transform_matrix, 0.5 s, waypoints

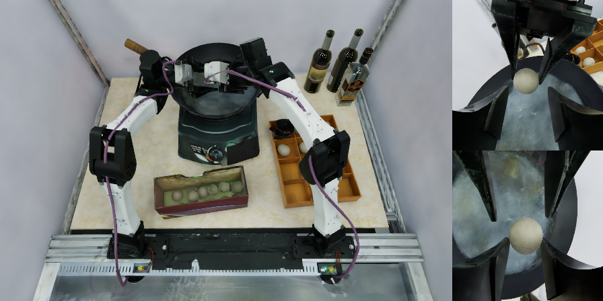R 491 0 272, 46 69 -55, 79 -3 62, 41. L 478 43 288, 4 -100 2, -88 -5 -47, 57. Camera -154 -25 959, 48 3 -88, 0 -100 -4
right matrix: -0.409 0.786 0.464 0.491 0.722 -0.032 0.691 0.000 0.557 0.618 -0.555 0.272; gripper: 0.041
left matrix: -0.466 -0.884 0.042 0.478 0.000 -0.048 -0.999 0.043 0.885 -0.466 0.022 0.288; gripper: 0.057

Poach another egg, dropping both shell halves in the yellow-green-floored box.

right matrix: -0.409 0.784 0.467 0.490 0.722 -0.036 0.691 0.000 0.558 0.620 -0.551 0.273; gripper: 0.030
left matrix: -0.464 -0.884 0.060 0.484 -0.008 -0.064 -0.998 0.025 0.886 -0.464 0.022 0.286; gripper: 0.058
